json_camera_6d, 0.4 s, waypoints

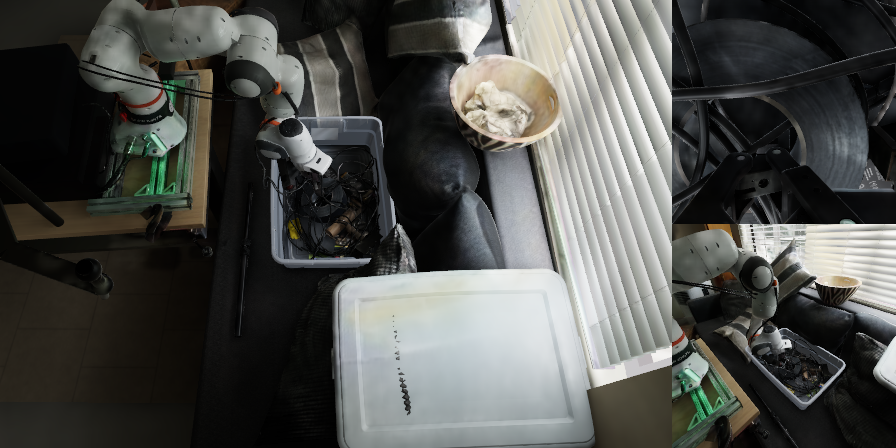R -57 -133 1664, 22 44 87, -22 -85 48, 59. Camera 1149, 0 -45 -89
{"arm": {"position": [-0.057, -0.133, 1.664], "rotation": [-0.950, 0.297, 0.095, -0.217, -0.850, 0.481], "gripper": 0.059}}

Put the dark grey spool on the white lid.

{"arm": {"position": [-0.057, -0.133, 1.662], "rotation": [-0.950, 0.295, 0.102, -0.212, -0.850, 0.483], "gripper": 0.058}}
